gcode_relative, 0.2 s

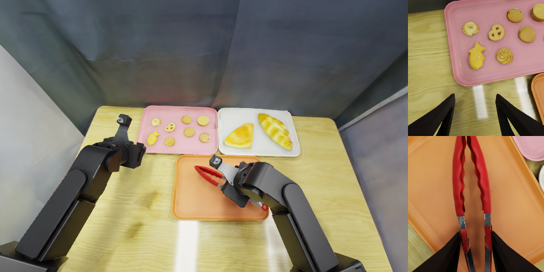R 360 -63 66, 18 25 -95, 83 -56 1, 38. L 472 232 94, 57 -14 -81, -24 -97 0, 52. Base. Camera 215 25 615, 50 -2 -86, 0 -100 2

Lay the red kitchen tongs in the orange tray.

T1 G91 G1 X-0.5 Y19.1 Z-17.7 A0.6 B0.4 C0.3 S0.0
T2 G91 G1 X0.0 Y0.0 Z0.0 A0.0 B0.0 C0.0 S53.2
